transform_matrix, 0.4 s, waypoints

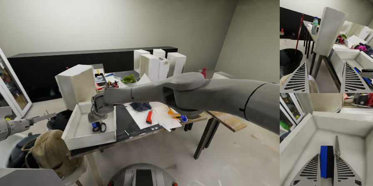R 319 323 60, 48 43 -76, 54 -83 -13, 43. L 262 574 142, 90 -18 -40, -7 -96 28, 113. Base. Camera -235 23 590, 87 1 -50, 1 -100 0
right matrix: 0.689 0.543 0.480 0.319 0.351 -0.829 0.435 0.323 0.634 -0.131 -0.762 0.060; gripper: 0.043
left matrix: 0.437 -0.072 0.897 0.262 0.218 -0.959 -0.183 0.574 0.873 0.275 -0.403 0.142; gripper: 0.113
base: 0.000 0.000 0.000

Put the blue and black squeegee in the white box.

right matrix: 0.688 0.543 0.481 0.318 0.350 -0.830 0.435 0.323 0.635 -0.131 -0.761 0.047; gripper: 0.039
left matrix: 0.437 -0.074 0.896 0.262 0.217 -0.958 -0.185 0.574 0.873 0.276 -0.403 0.142; gripper: 0.114
